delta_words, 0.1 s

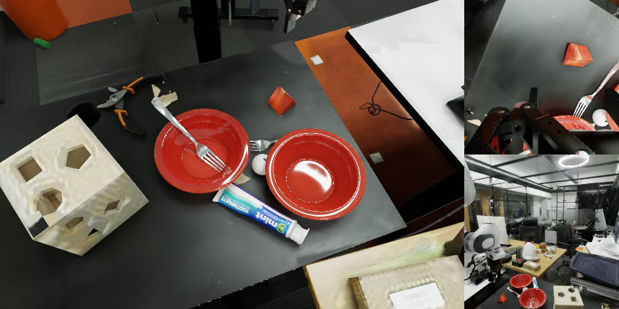R 64 342 429, 4 100 -4, 72 -5 -69, 71. Camera 534, -1 89 45, 100 1 0

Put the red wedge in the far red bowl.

R right 18 down 46 near 23 tipaway 1 cw 4 tipleft 1 open 1
